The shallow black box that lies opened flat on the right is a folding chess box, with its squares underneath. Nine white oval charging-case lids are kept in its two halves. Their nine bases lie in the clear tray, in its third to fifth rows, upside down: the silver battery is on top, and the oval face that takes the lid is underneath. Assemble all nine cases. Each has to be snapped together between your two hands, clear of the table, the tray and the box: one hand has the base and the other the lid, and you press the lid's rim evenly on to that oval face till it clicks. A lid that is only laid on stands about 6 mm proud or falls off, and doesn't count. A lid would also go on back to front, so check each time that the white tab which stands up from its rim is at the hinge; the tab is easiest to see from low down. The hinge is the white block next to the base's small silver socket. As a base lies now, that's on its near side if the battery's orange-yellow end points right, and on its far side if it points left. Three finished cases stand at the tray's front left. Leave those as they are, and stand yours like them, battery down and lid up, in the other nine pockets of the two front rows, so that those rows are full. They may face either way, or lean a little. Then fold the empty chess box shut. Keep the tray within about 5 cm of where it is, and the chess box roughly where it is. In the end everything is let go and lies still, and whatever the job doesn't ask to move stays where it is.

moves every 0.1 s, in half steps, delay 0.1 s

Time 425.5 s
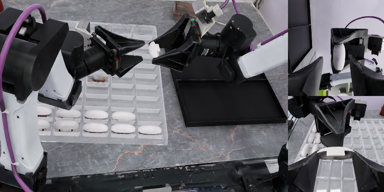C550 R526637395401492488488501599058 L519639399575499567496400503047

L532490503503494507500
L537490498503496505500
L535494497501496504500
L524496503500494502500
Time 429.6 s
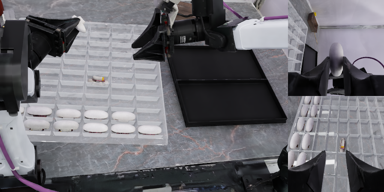C550 R515641398404526490489498599037 L477635411533499594500400499023

R462566514500508451484 L406510517494476499490
R462560516502508453488 L404510520494474499490
R455562517503508447500 L412514520494476499490
R449566518504508444500 L420520518492478498490
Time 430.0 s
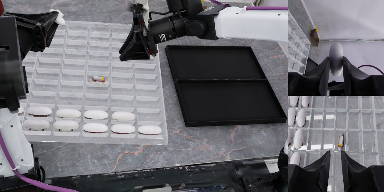C550 R506648399412547492491499600021 L462634414519499598500400499023

R447570519505508440500 L444522512493486496490
R456570513504508442500 L466520507493492496490
R477566509501508447500 L481518504495496497490
R494562507500508455500 L487516501495496497490
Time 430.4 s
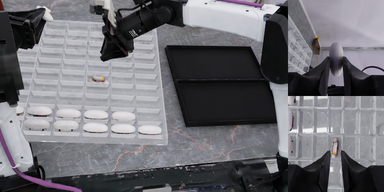C550 R494653402425565496492497600020 L455635416513500599500400500023

R503556507500506463500 L487516501495496497490
R503550507500506469500 L487516501495496497490
R499544504501504476500 L489514502495498497490
R498536502500502480500 L490512500
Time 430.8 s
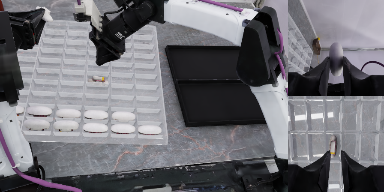C550 R492659403436576498494497600020 L454636416512501599499400501023

R500532500499502485500 L496506501
R502530502500500492500 L500500500
R504532501499500494500
R502534502
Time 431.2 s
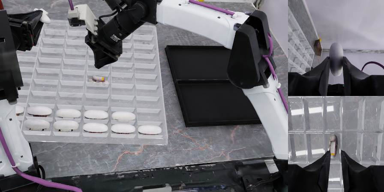C550 R491662403440580498494498600020 L453637416511502599499400502023

R502534500
R502534500
R502532500
R500528502
R500528502
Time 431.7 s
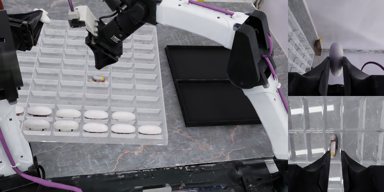C550 R492662403440580498494498600020 L453637416511502599499400502023

R500526502
R500522502
R498512502
hold
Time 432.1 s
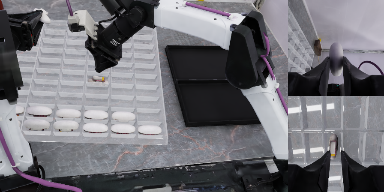C550 R492666403442581498494498600020 L453637416511502599498400502023

R498494502
R498492500
R498494500
R498494500
R500494500
R500494500
R498494500
R500494500
R500494500
R500494500
R500494500
R498494500
R500494500
R500494500
R500494500
R500494500
R497500493494502501500
R497506487487506501500
R497510485488506499500
R497514487488504499500
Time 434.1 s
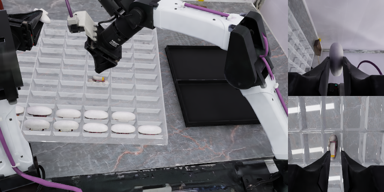C550 R492667403442581498494499600020 L453637416511502599498400503023

R499518487488504499500
R499522487488502497500
R501528488488502497500
R501536488489502496500
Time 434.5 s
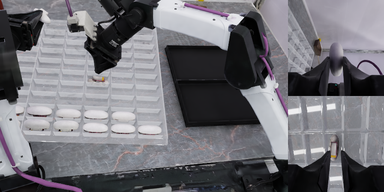C550 R492667403442581497495500600020 L453637416511502599498400503023

R501540488489502496500
R503544488487502493500
R503548488487502493500
R503548488487502493500
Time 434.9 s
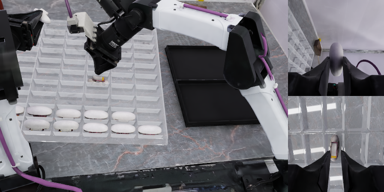C550 R492668402442582497495501600020 L453637416511502599498400503023

R503538488489502496500
R502534490489502496500
R503536488489502496500
R503540488489502496500
